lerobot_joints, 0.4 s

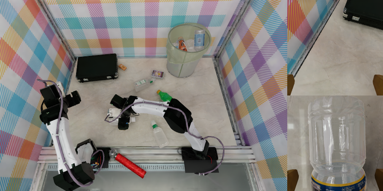R joints 63 126 98 -45 -9 -26, 198 146 46, 0 34 -94, 100 1 0, 90. L joints 25 50 59 -53 1 0, 235 415 253, 65 30 -70, 42 -91 0, 91. Camera -159 -1 970, 50 1 -87, 0 -100 -2
{"right_j1.pos": 63.5, "right_j2.pos": 125.7, "right_j3.pos": 98.1, "right_j4.pos": -44.7, "right_j5.pos": -8.7, "right_j6.pos": -26.4, "right_grip.pos": 96, "left_j1.pos": 25.5, "left_j2.pos": 50.0, "left_j3.pos": 59.4, "left_j4.pos": -53.3, "left_j5.pos": 0.7, "left_j6.pos": 0.3, "left_grip.pos": 98}

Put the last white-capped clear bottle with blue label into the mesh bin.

{"right_j1.pos": 63.8, "right_j2.pos": 128.1, "right_j3.pos": 98.1, "right_j4.pos": -42.3, "right_j5.pos": -8.8, "right_j6.pos": -26.6, "right_grip.pos": 75, "left_j1.pos": 25.5, "left_j2.pos": 50.0, "left_j3.pos": 59.4, "left_j4.pos": -53.3, "left_j5.pos": 0.7, "left_j6.pos": 0.3, "left_grip.pos": 99}
